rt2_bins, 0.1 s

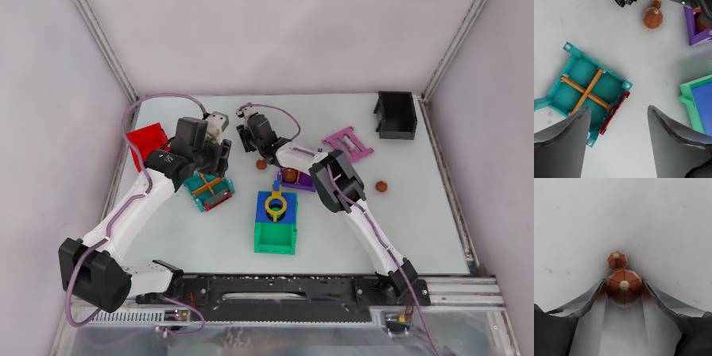R 536 114 25, 74 47 -48, 54 -84 1, 33. L 314 178 209, 66 -26 -70, -37 -93 0, 51. Camera -174 13 968, 50 3 -87, 1 -100 -3

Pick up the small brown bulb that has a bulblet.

0 129 128 130 129 128 128 255 128 124 127 125 126 124 99
